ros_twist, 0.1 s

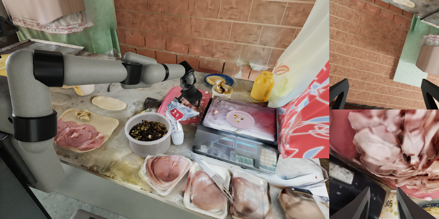R 558 -461 74, 30 -29 -91, 68 73 -1, 32. L 273 257 444, 94 5 -35, -16 94 -29, 89. Camera -285 -588 681, 75 26 -61, 33 -94 0

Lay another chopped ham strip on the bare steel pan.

right_twist: {linear: {x: 0.009, y: 0.000, z: -0.026}, angular: {x: 0.00, y: 0.00, z: 0.00}}
right_gripper: {position: 0.034}
left_twist: {linear: {x: 0.000, y: 0.000, z: 0.000}, angular: {x: 0.00, y: 0.00, z: 0.00}}
left_gripper: {position: 0.089}
